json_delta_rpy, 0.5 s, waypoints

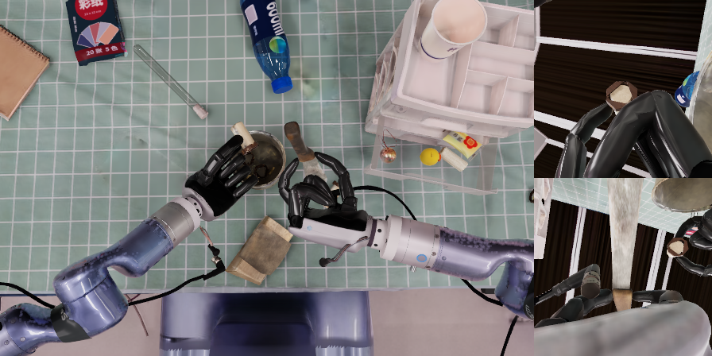R 439 -68 245, 94 25 -23, -29 94 -18, 22, tips 2 96 116, -12 118 143, -13 78 80, -33 85 79, -50 86 72. L 482 30 168, 90 -32 29, 25 -17 -95, 21, tips 13 95 115, 35 116 141, 29 86 80, 43 86 70, 61 88 61. Camera 347 -27 801, 11 2 -99, 3 -100 -2

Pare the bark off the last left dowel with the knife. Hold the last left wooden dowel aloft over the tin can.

{"right": {"position": {"x": 19.7, "y": 85.7, "z": 39.8}, "rotation": {"roll": -14.6, "pitch": -15.9, "yaw": 20.7}, "grip": 0.00, "index": {"index_x": 0.0, "index_y": -0.2, "index_z": -0.1}}, "left": {"position": {"x": 0.9, "y": -6.8, "z": 2.7}, "rotation": {"roll": -1.3, "pitch": 0.0, "yaw": -0.4}, "grip": 0.00, "thumb": {"thumb_x": 0.0, "thumb_y": 0.0, "thumb_z": 0.1}, "index": {"index_x": 0.0, "index_y": -0.2, "index_z": -0.1}, "little": {"little_x": 0.0, "little_y": 0.0, "little_z": 0.1}}}
